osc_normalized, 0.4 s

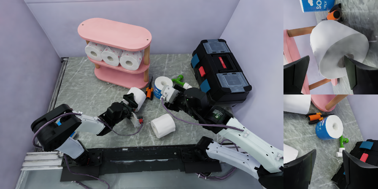R 233 -157 226, 77 44 -45, 63 -49 61, 55. L 292 47 88, 68 -64 -37, -32 19 -93, 76. Camera -155 12 860, 53 -3 -85, -4 -100 1

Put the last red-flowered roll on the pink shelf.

[0.000, 0.000, 0.000, 0.000, 0.000, 0.000, -0.26, -0.016, 0.012, -0.005, 0.003, 0.004, 0.004, 0.18]
